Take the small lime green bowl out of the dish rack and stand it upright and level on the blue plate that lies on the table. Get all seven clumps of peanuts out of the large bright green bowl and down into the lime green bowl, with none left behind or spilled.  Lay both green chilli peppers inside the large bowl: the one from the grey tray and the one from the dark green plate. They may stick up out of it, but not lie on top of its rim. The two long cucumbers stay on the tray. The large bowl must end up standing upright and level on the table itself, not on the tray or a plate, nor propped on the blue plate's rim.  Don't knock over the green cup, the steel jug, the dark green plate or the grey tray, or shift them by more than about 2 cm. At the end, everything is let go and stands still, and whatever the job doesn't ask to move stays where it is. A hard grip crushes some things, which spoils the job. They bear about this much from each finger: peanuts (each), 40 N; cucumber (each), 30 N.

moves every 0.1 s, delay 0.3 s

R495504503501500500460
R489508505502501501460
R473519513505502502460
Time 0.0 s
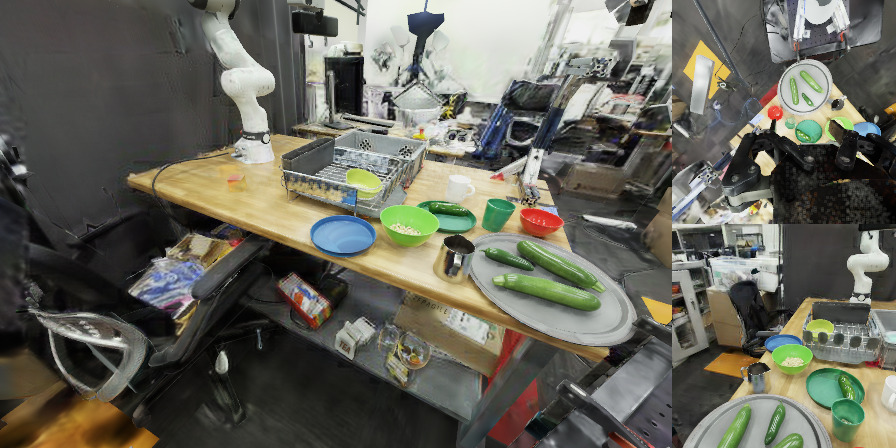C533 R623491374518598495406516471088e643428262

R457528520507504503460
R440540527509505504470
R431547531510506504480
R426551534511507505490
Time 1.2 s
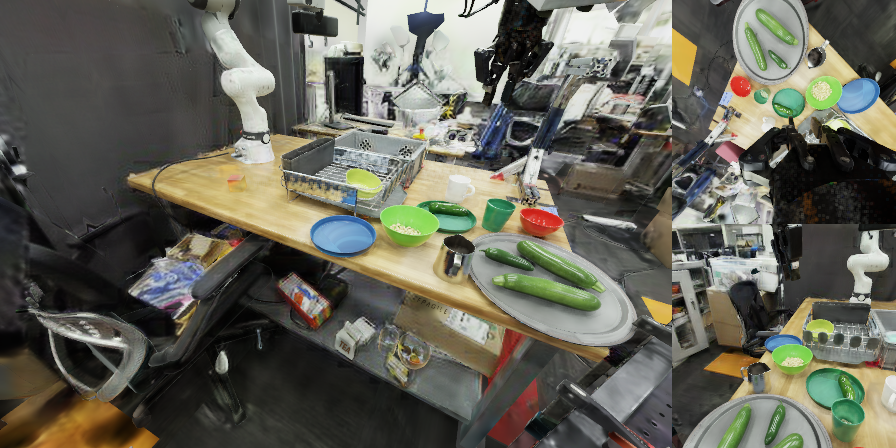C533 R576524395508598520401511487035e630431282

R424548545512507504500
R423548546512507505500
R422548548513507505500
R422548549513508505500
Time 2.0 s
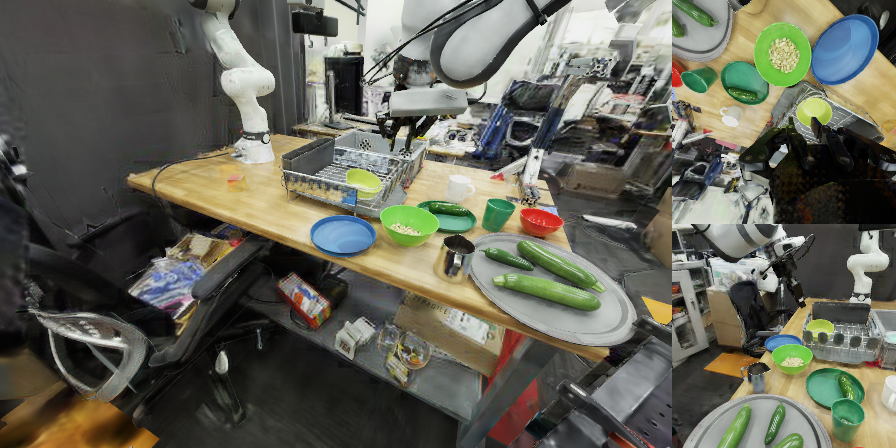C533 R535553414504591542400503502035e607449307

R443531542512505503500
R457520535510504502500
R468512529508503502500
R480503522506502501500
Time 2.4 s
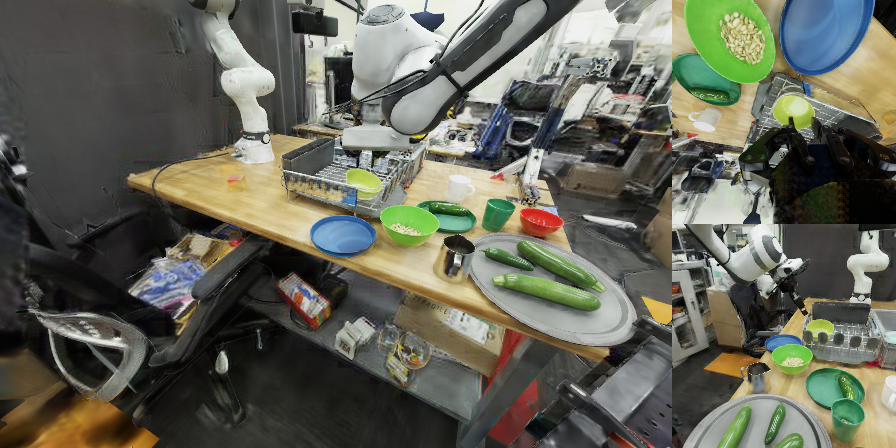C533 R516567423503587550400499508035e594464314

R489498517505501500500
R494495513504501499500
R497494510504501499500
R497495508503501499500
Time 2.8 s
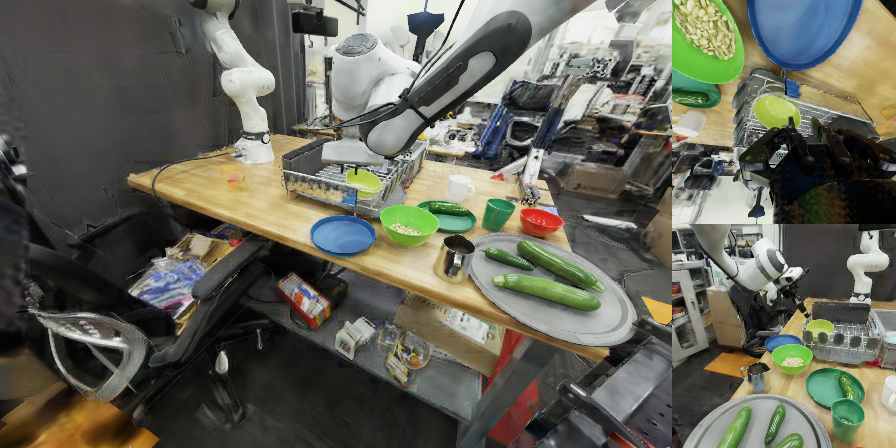C533 R509572427502585553401496509035e589474317

R498496507503501499500
R498498505
R499499503
hold
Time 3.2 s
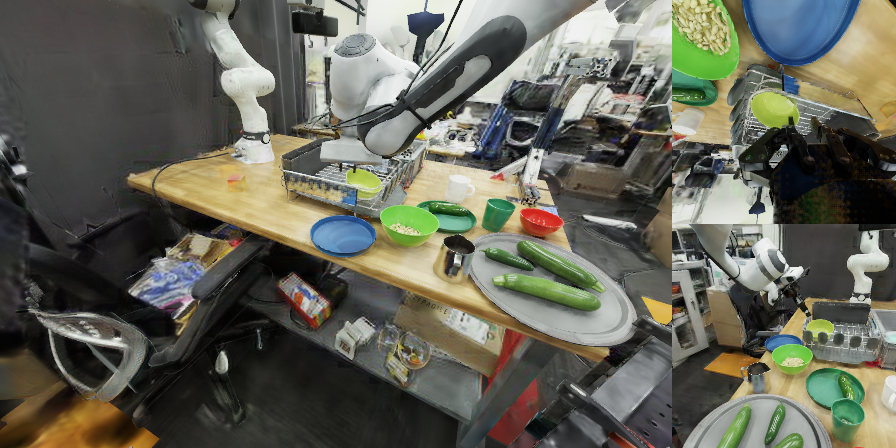C533 R508570429502584555401496509035e588475317

hold
hold
R502500500
hold
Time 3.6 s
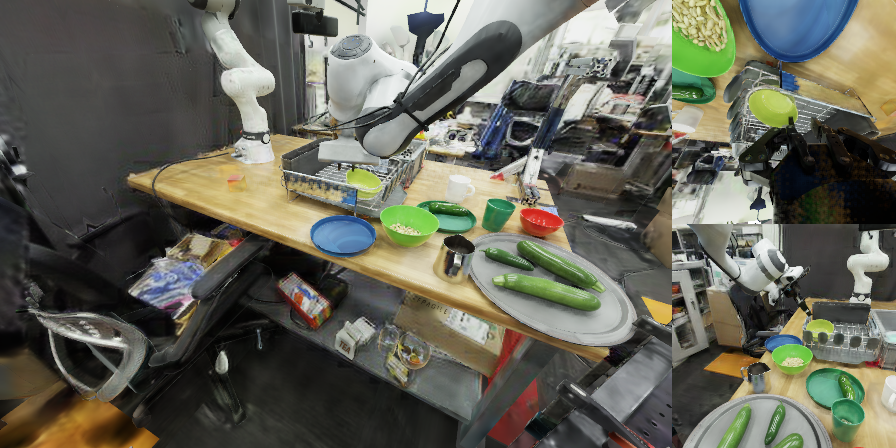C533 R508570430502583556401496510035e587476317

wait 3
R501505503498498499500
R502510506496496499500
R502519513494493499500
R501527518493492499500
R499528518493493500500
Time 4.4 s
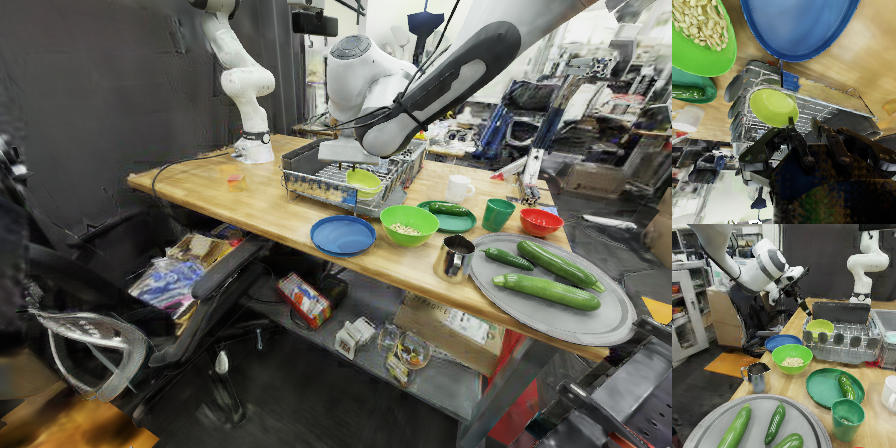C533 R509571431503583556401497510035e587477318

R497527517494494501500
R494521512496496502500
R492515509497497502500
R491510506497498503500
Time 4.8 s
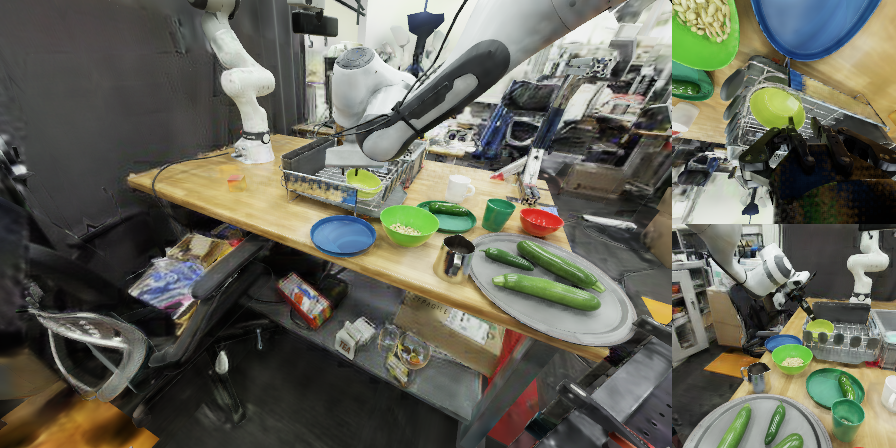C533 R511578435503585553400500504035e588482322

R491507504497498503500
R493504503497498502500
R494503502497498502500
R495502501497498502466
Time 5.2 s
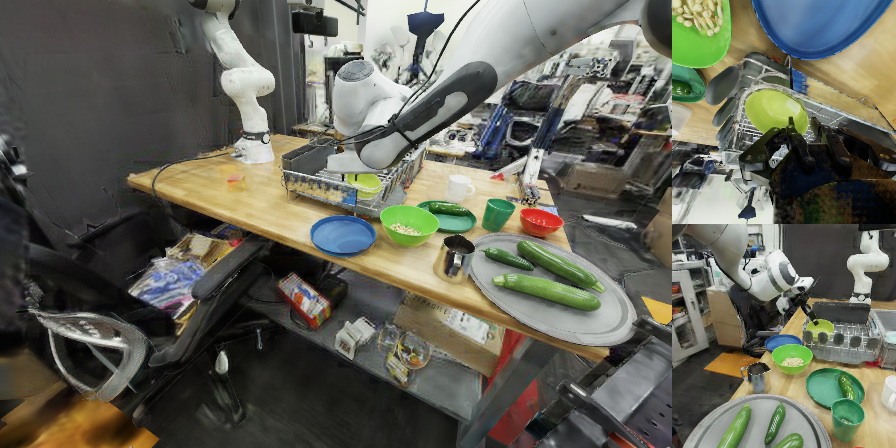C533 R510582438502585553400500504035e588488324

R496502500497498502466
R496502499497498502470
R496501499497498502480
R497501500497499502490
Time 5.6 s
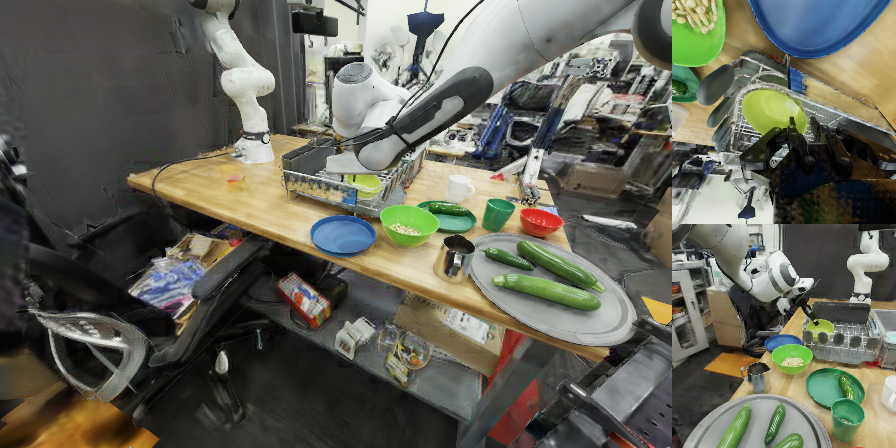C533 R510582438502585553400500503021e588489324

hold
R500502500
R500503499
R501503498
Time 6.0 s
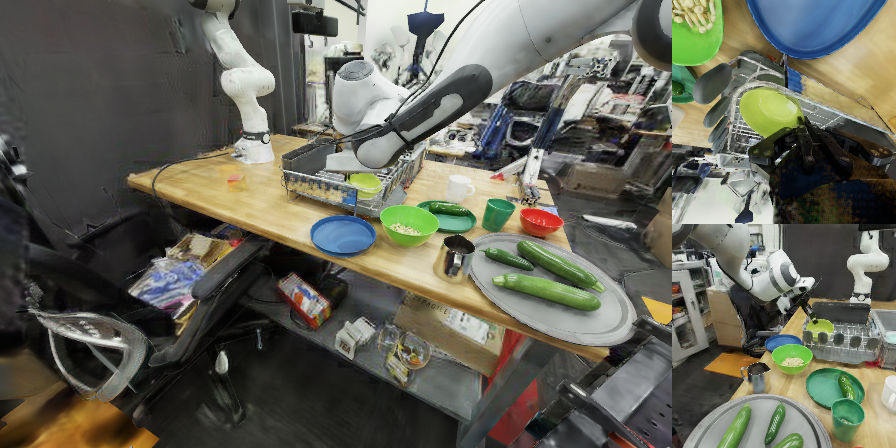C533 R509582438499586551400498502004e588490325

R501502498
R501502498
R501502498
R501502498
R501502498
R501502498
R501502498
R501502498
R501502498
R501502498
R501502498
R499496501
R497490503
R496471505
R495453506
R493436502501498499497
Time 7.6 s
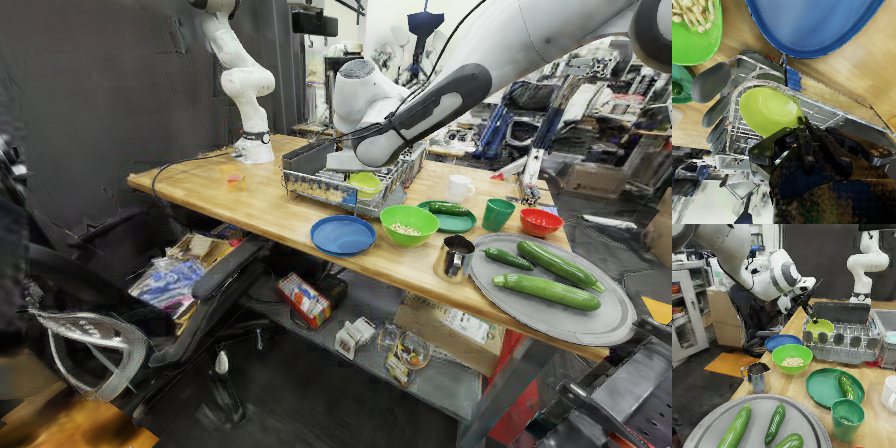C533 R509582438499587550400498502004e588490325

R493424495501497498497
R488432474499494494497
R484445455497492491497
R477466433494489487497
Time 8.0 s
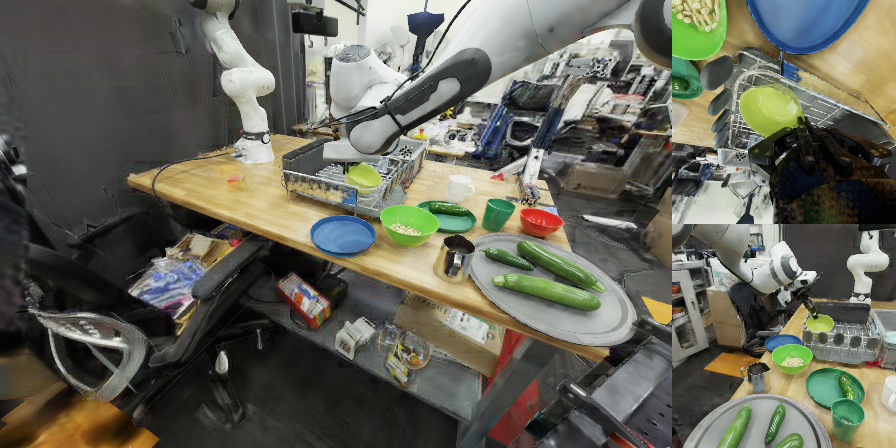C533 R507572439501587549400499503004e588487324

R475481419493487484497
R476496416493487483497
R479504419494487484497
R486522437496489487497
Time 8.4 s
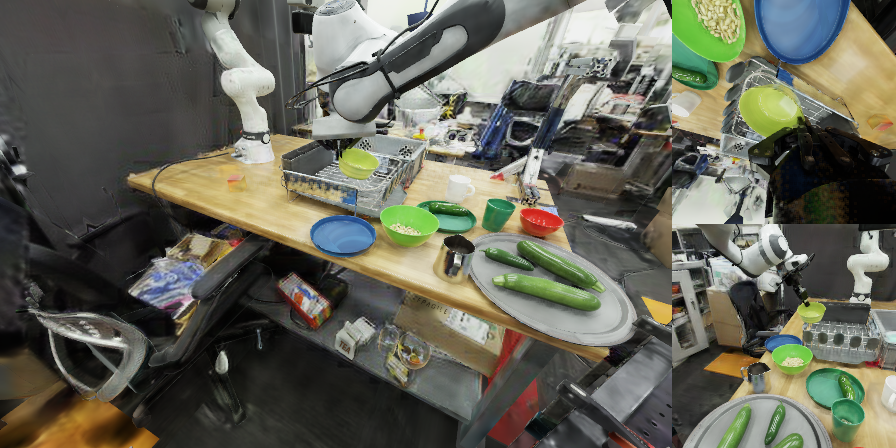C533 R500562423507590544401510495004e585481318

R493537454497491490497
R501549477500494494497
R504558494501496497497
R503554505503497499497
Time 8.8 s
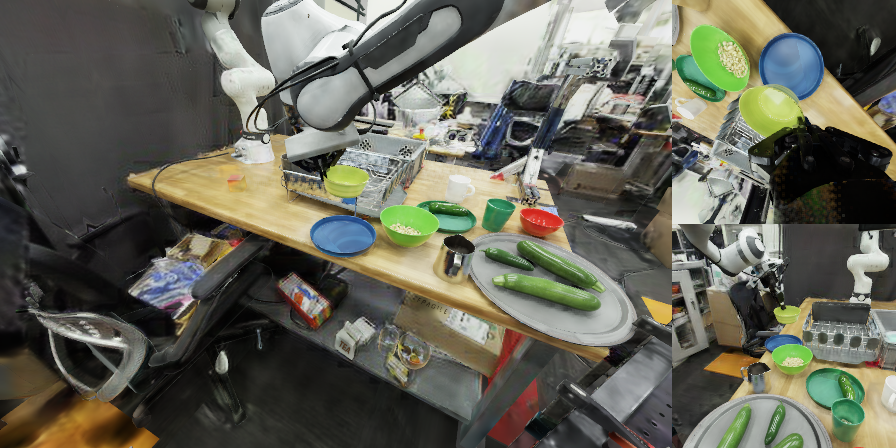C533 R492570398516592537404523483004e580480311

R499547511505498502497
R496530513506498503497
R493516514507498503497
R492501515507499503497
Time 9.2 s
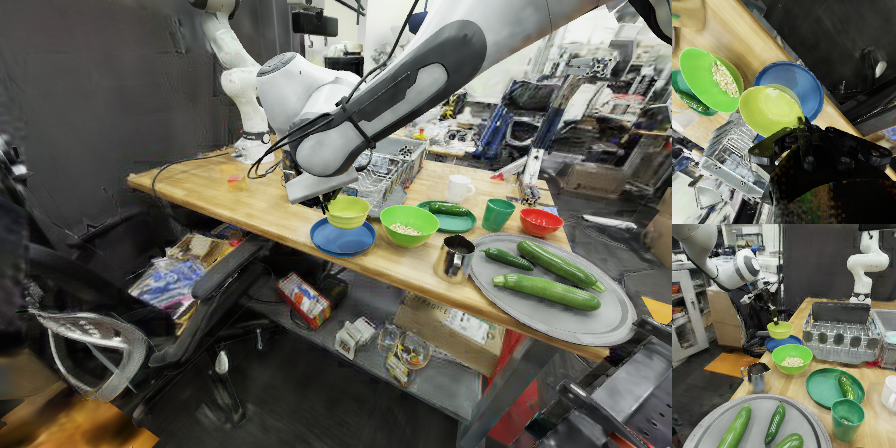C533 R495590392520592533406528479004e577485311

R490491516507499504497
R490487516507499504497
R490486516507498504497
R491487516507498503497
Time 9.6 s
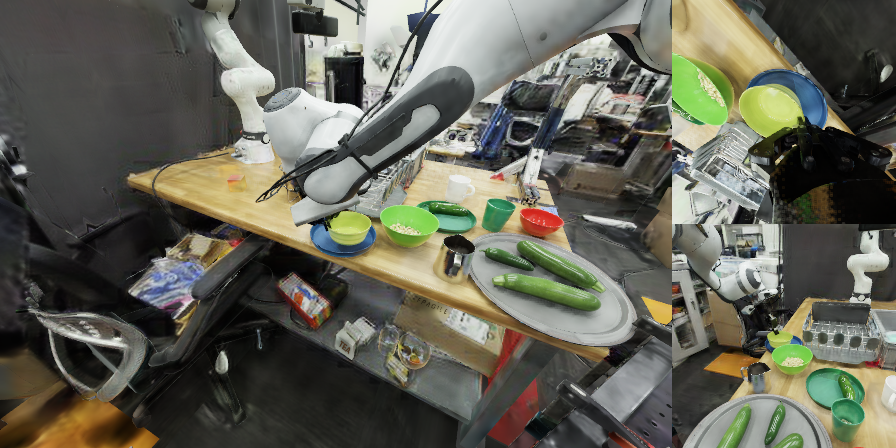C533 R496598392520592533406528479004e576489312

R491488515507498503497
R494489512506499502497
R496492507504499501497
R498495503
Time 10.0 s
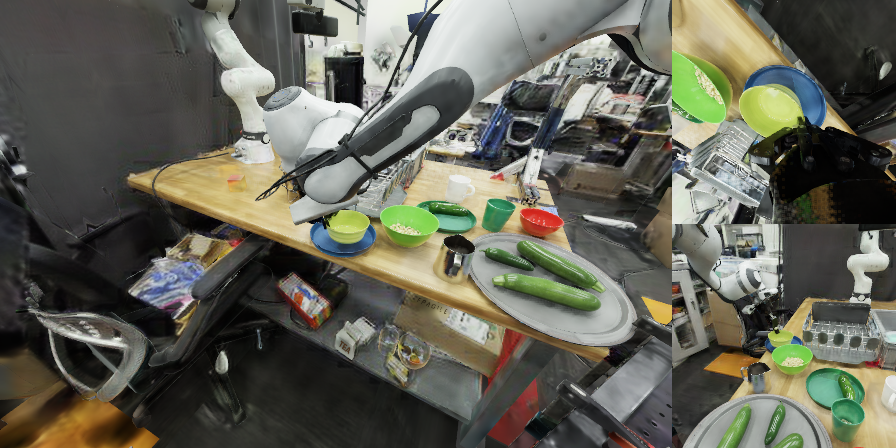C533 R494596394518592535406527479004e576490312

R500497500
hold
R502499499
R502499499
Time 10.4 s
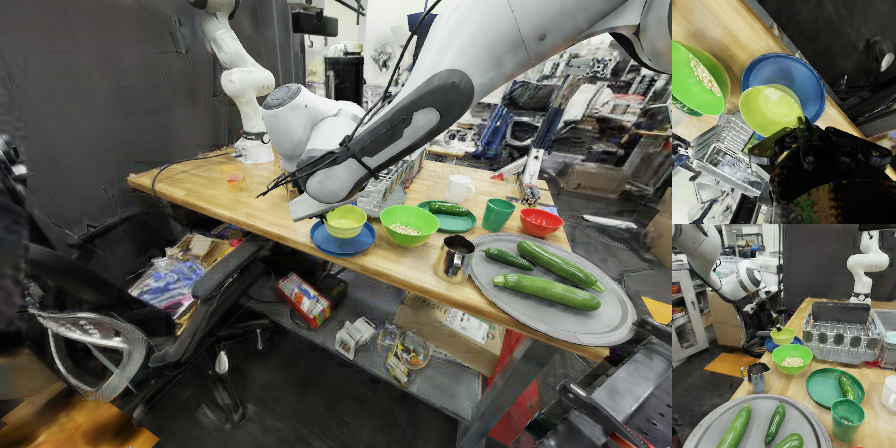C533 R493595396517591539406526479004e576489312

R502499499
R502499499
R502500499
R502500499
R502500499
R502500499
R502500499
R502500499
R502500499
R502500499
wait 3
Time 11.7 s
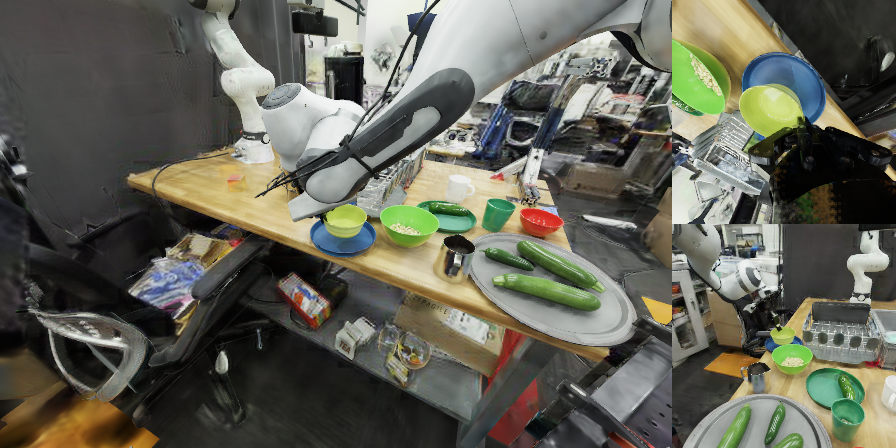C533 R493594396517590539406526479004e576489311

hold
hold
hold
R499505499
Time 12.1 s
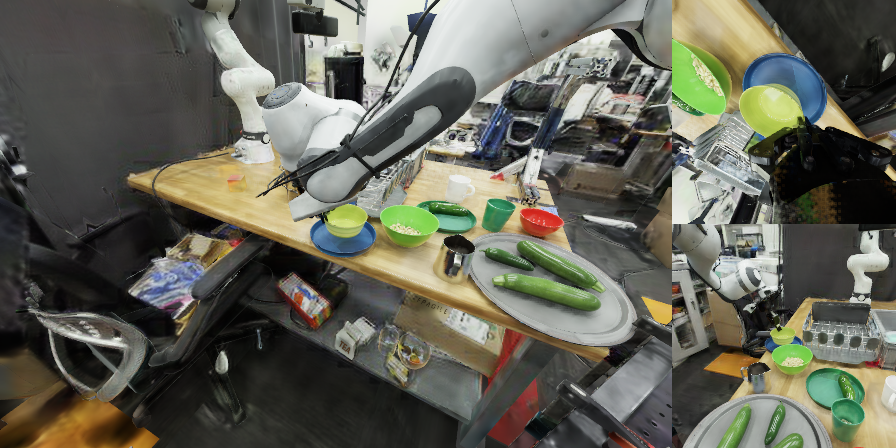C533 R493594396517591539406527479004e576489311

R499509499499500498497
R498516499
R497522500498500497497
R497523500499500497497
R495522501
R493516502499500498537
R492510503500500499537
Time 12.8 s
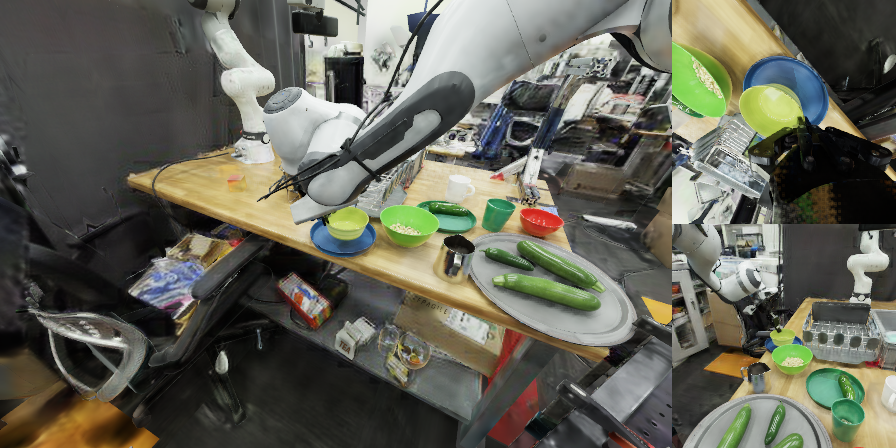C533 R495597396519591538406528479004e576490312

R491506503500500499534
R492505502500500499524
R492506502500500499515
R493507501500500499505
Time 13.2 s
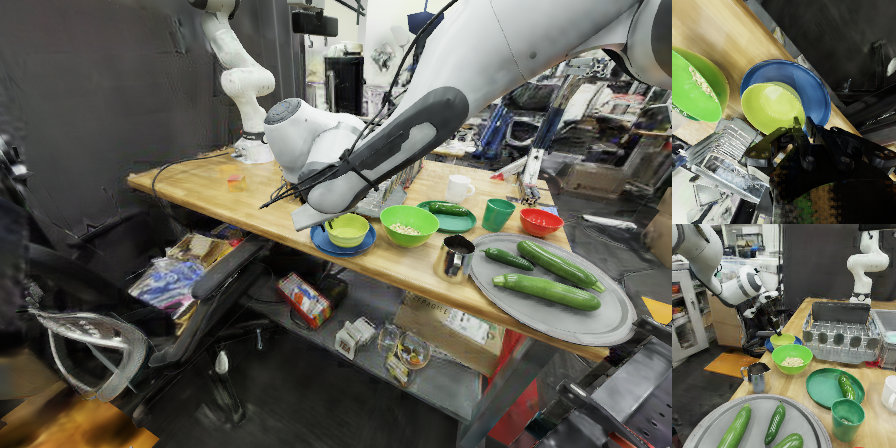C533 R495600396519591538406529479026e575493312

R492506502
R491501504
R490494506
R492489507
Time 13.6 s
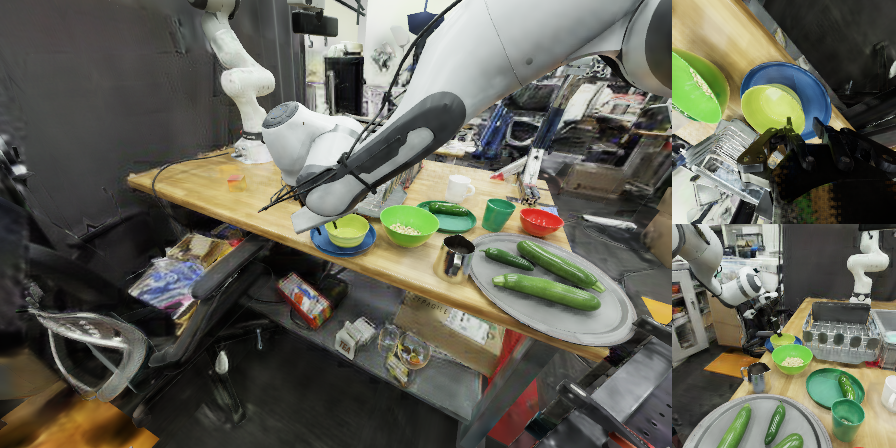C533 R495603394522590537407531479041e575495312

R495489506
R498493503
R501497501
R502500499
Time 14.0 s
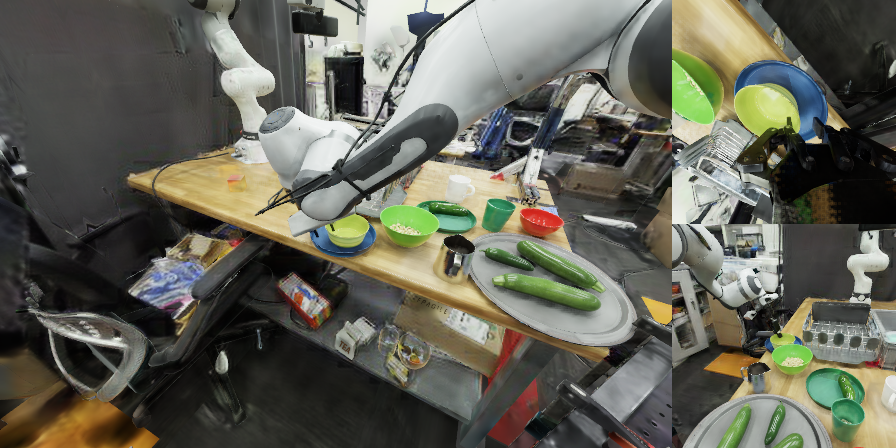C533 R493602396520590538407529479041e574497312

R503501499
R502501499
R502501499
R502501498
R502501498
R501501498
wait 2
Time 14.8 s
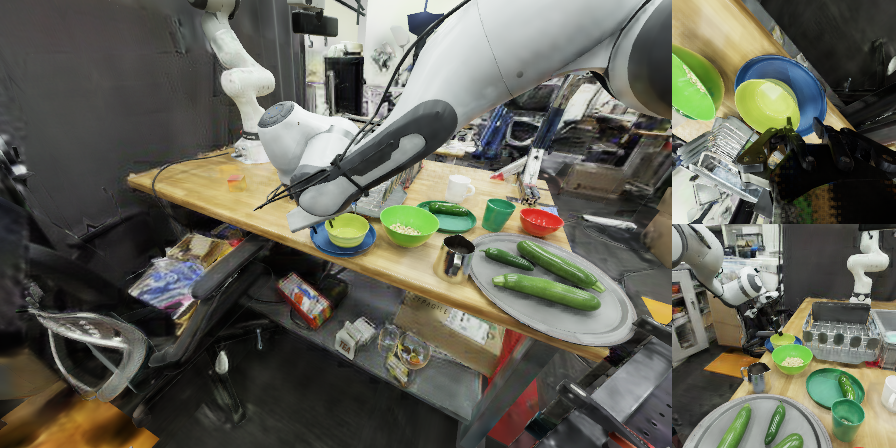C533 R493601396520590538407529480041e574497312

hold
hold
hold
hold
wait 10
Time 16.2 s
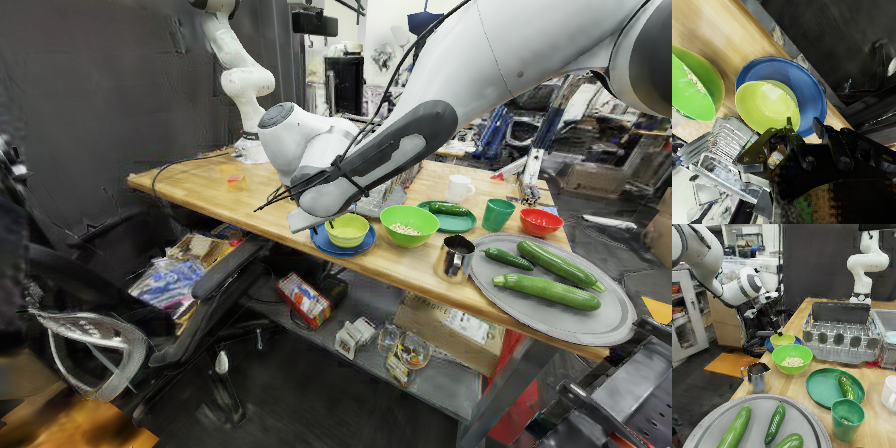C533 R493602396520590538407530479041e574497312

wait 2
R499493498
R498487496
R495470490
R494455484499500499500
R507451480495497497500
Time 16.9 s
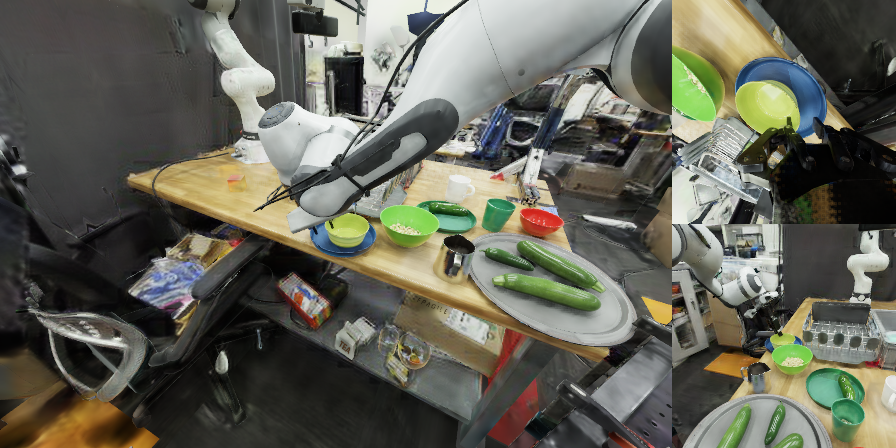C533 R492601396520590538407529479041e574495311

R523453478492495493500
R552467480484490488500
R574480482479486485500
R588489485475484483500
